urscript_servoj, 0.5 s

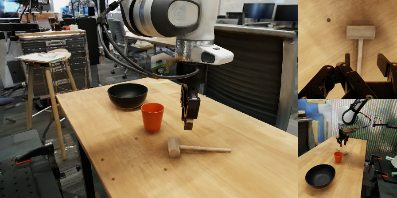R joints -5 17 -2 -128 -2 144 29, 535 -64 99, -5 -3 -100, 56 83 -5, 46. Camera 184 -417 380, 50 77 -40, 84 -54 0
servoj([-0.0799, 0.3036, -0.0291, -2.2306, -0.0265, 2.5056, 0.5058])
rq_move(113)

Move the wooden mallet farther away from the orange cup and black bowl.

servoj([-0.1061, 0.3797, -0.0141, -2.2464, 0.0253, 2.6368, 0.4671])
